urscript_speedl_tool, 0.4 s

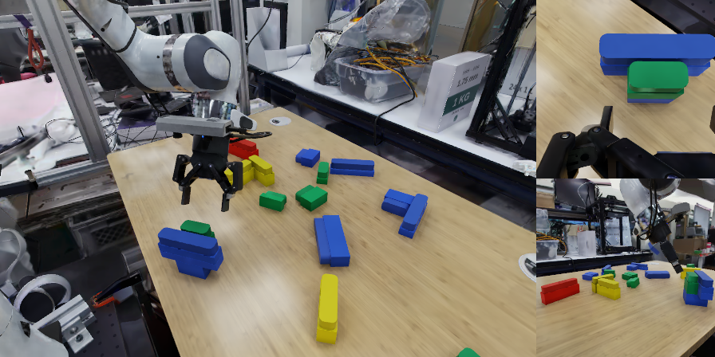R -152 396 485, -16 85 -50, -95 0 31, 88. Camera 507, -3 56 83, 100 5 0

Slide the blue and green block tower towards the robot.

halt
